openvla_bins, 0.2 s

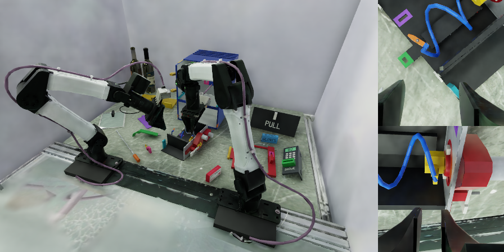R 8 12 887, 8 81 58, 87 22 -43, 13. L -113 -11 903, 77 39 50, 28 50 -82, 44. Camera 627, 0 -82 -58

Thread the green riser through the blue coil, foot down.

128 127 127 128 128 128 34 121 128 134 109 108 120 131
